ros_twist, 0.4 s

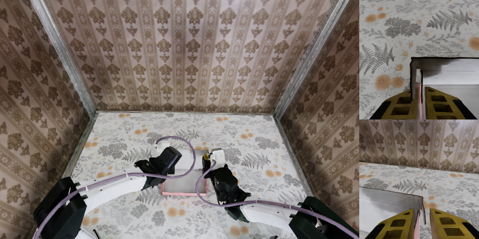R 341 -106 170, 96 20 -19, 20 -98 2, 15. L 340 88 129, 72 1 -69, 1 -100 0, 2. Camera -81 7 856, 67 2 -74, 3 -100 0

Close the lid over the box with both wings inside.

right_twist: {linear: {x: 0.001, y: 0.000, z: -0.001}, angular: {x: 0.00, y: 0.00, z: -0.01}}
right_gripper: {position: 0.000}
left_twist: {linear: {x: 0.000, y: 0.000, z: 0.000}, angular: {x: 0.00, y: 0.00, z: 0.00}}
left_gripper: {position: 0.000}
